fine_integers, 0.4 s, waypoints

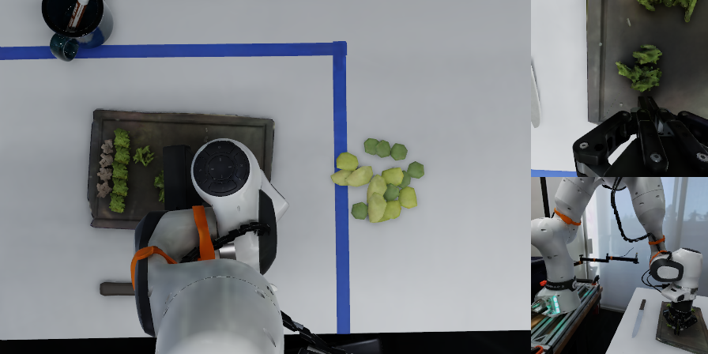R 508 2 34, -2 -2 -100, 99 -11 -2, 8. Camera 450 -32 1117, 7 -1 -100, -15 -99 0
50822,233,3355,-23410,-20897,419,770

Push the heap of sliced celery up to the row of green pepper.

50410,278,2851,-23289,-21147,34,802
